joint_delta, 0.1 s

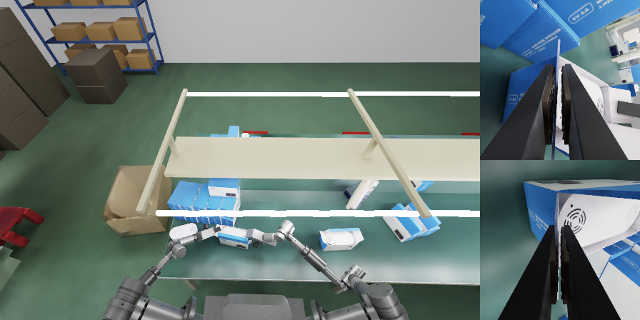R joints 128 -96 -115 -92 33 78 -114, 407 -6 131, 30 44 -85, 14 86 50, 1. L joints 88 92 -69 -101 -46 34 -29, 457 195 127, 52 -69 -50, -12 -64 76, 4. Camera -63 32 1364, 66 2 -75, 2 -100 -1

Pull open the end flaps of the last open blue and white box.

R500500500500500500500499 L498491502509473491520498
